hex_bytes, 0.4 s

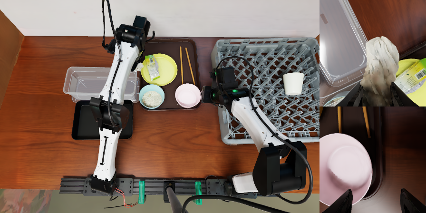R 200 794 337, -18 89 42, 98 20 -1, 46. L -131 731 458, -26 94 24, 44 -11 89, 24. Camera 903, -1 94 34, 100 1 0

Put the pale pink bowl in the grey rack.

8008008008008008007EA9AC64882C8C97285C0FFF
